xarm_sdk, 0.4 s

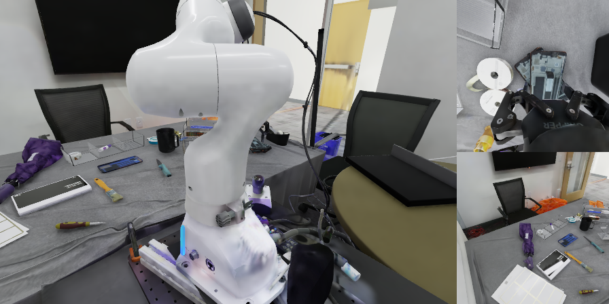R 460 -563 26, -1 0 -100, -42 -91 0, 88. Camera -315 224 433, 72 -58 -38, -63 -78 0
arm.set_servo_cartesian([459.7, -563.1, 26.0, 179.8, 0.4, -24.8])
arm.set_gripper_position(850)

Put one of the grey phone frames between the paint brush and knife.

arm.set_servo_cartesian([459.7, -563.6, 25.0, 179.7, 0.3, -24.8])
arm.set_gripper_position(817)
